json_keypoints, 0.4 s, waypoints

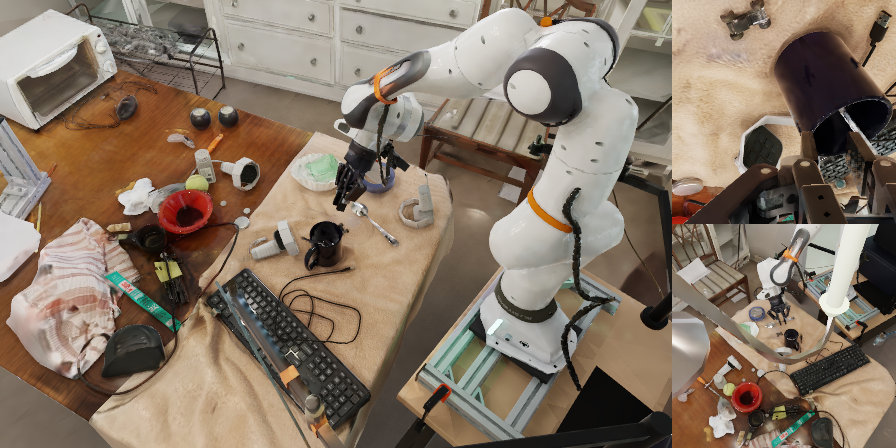R 474 83 139, 1 57 -82, -83 46 30, 25. Camera -86 720 1139, 41 -46 -79, -75 -67 0
{"arm": {"points": [472.5, 14.8, 238.2, 493.1, 72.2, 132.4, 455.2, 93.0, 146.1]}}

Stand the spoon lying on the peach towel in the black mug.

{"arm": {"points": [473.9, 3.5, 244.4, 480.9, 26.2, 124.6, 458.2, 62.1, 138.4]}}
